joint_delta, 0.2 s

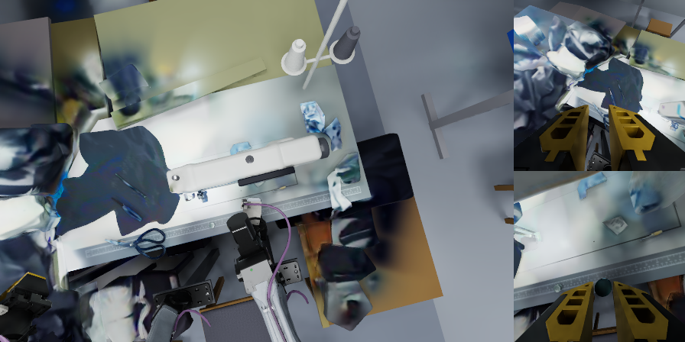R joints 10 59 41 -46 5 24, 237 -135 108, 44 -2 -90, -25 -96 -10, 20. L joints 42 79 116 -83 12 12, 240 333 401, 64 30 -70, 43 -90 0, 22. Camera 309 -182 952, 8 -2 -100, -24 -97 0

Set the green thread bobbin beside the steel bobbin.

R620520492550589637480 L500500500500500500501
